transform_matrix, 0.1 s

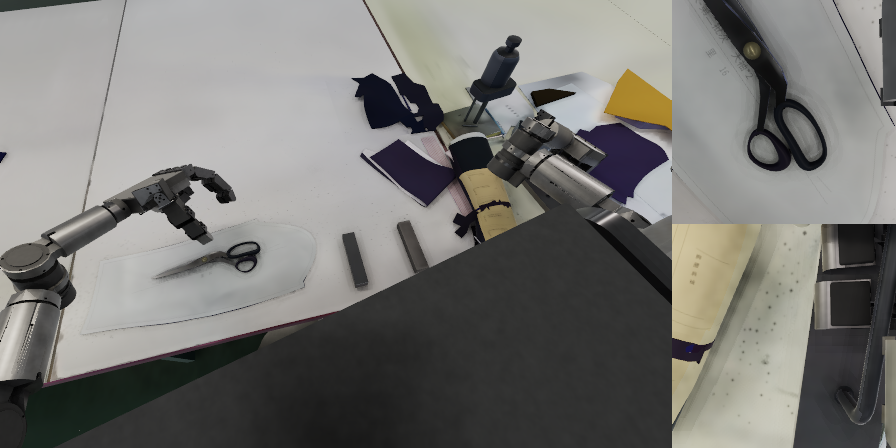R 290 -752 96, 2 42 -91, 73 61 30, 13, tips -110 -58 136, -103 -72 136, -82 -90 137, -51 -80 41, -35 -101 42. L 461 122 166, -57 -19 -80, 82 -7 -57, 124, tips -107 25 157, -173 157 137, -150 179 139, -47 84 40, -29 104 40. Base. Head -25 61. Camera 33 -24 763, 43 -20 -88, -42 -91 -1
right matrix: -0.683 0.730 0.017 0.290 0.667 0.615 0.421 -0.752 0.297 0.299 -0.907 0.096; gripper: 0.013; thumb: -0.110 -0.058 0.136; index: -0.103 -0.072 0.136; middle: -0.082 -0.090 0.137; ring: -0.051 -0.080 0.041; little: -0.035 -0.101 0.042
left matrix: -0.052 0.817 -0.574 0.461 0.979 -0.073 -0.192 0.122 -0.199 -0.572 -0.796 0.166; gripper: 0.124; thumb: -0.107 0.025 0.157; index: -0.173 0.157 0.137; middle: -0.150 0.179 0.139; ring: -0.047 0.084 0.040; little: -0.029 0.104 0.040
base: 0.000 0.000 0.000
head: -0.434 1.072

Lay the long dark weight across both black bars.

right matrix: -0.682 0.731 0.010 0.289 0.665 0.616 0.422 -0.752 0.303 0.295 -0.906 0.104; gripper: 0.011; thumb: -0.109 -0.057 0.137; index: -0.102 -0.071 0.136; middle: -0.081 -0.089 0.137; ring: -0.052 -0.080 0.041; little: -0.035 -0.101 0.041
left matrix: -0.051 0.817 -0.574 0.461 0.979 -0.074 -0.191 0.122 -0.199 -0.572 -0.796 0.166; gripper: 0.122; thumb: -0.107 0.026 0.157; index: -0.172 0.156 0.138
base: 0.000 0.000 -0.001
